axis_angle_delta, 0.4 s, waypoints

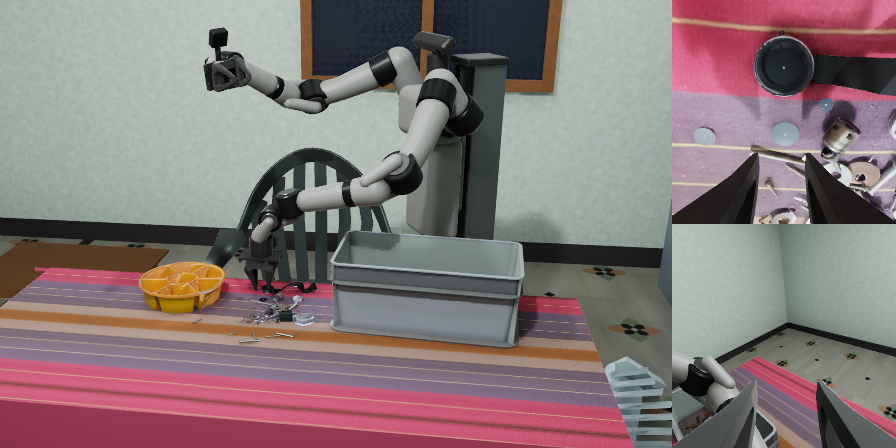R 529 43 560, -25 97 3, 96 25 -10, 37. L 511 99 39, 1 0 -100, -89 46 -1, 29. Camera 922 1757 829, -33 -88 -34, -94 35 0

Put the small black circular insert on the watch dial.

right position: 0.0 0.0 0.0; rotation: -0.24 -0.93 -0.28 0.1; gripper: 3.8
left position: -0.2 -0.1 -2.9; rotation: 0.31 0.07 -0.95 0.1; gripper: 3.0
